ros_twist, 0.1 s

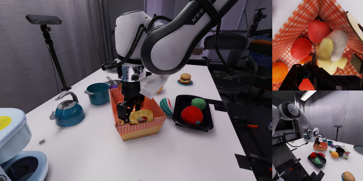R 620 112 66, 1 -1 -100, 20 98 0, 76. Camera 478 478 401, 29 -83 -48, -95 -32 -1

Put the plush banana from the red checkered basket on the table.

twist: {linear: {x: 0.000, y: 0.000, z: 0.000}, angular: {x: 0.00, y: 0.00, z: 0.00}}
gripper: {position: 0.076}
